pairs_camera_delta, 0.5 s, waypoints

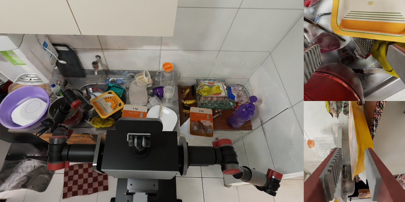R 479 291 1295, -42 -74 53, 5 56 82, 24. L -440 18 1209, 1 20 98, 71 68 -15, 70. Camera 1321, 1 -48 -88

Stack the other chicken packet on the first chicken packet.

R: position x=-2 y=+7 z=-10 rotation rx=-3.0 ry=+3.2 rz=+1.7 grip=+1 | L: position x=+0 y=+0 z=+0
